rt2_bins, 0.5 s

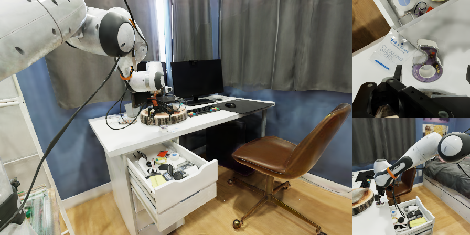R 653 455 65, 13 11 -99, -84 54 -5, 83. Camera 138 -388 369, 57 77 -28, 79 -61 -6

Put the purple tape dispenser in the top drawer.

0 132 138 127 129 128 122 1
